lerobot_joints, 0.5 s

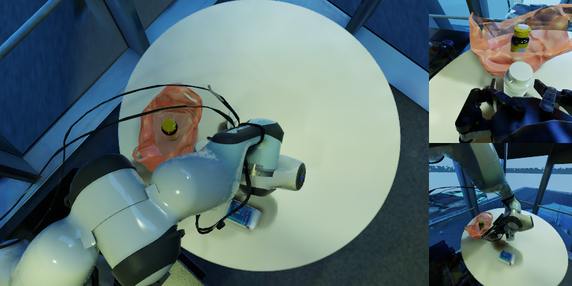R joints -13 42 -6 -108 45 102 27, 492 -7 48, -24 75 -61, 96 28 -3, 88. Camera 334 -189 1182, 18 15 -97, 65 -76 0
{"j1.pos": -13.1, "j2.pos": 41.6, "j3.pos": -6.4, "j4.pos": -108.2, "j5.pos": 44.7, "j6.pos": 102.2, "j7.pos": 26.6, "grip.pos": 100}

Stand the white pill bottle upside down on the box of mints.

{"j1.pos": -13.4, "j2.pos": 42.9, "j3.pos": -5.9, "j4.pos": -107.1, "j5.pos": 44.9, "j6.pos": 102.2, "j7.pos": 24.8, "grip.pos": 27}
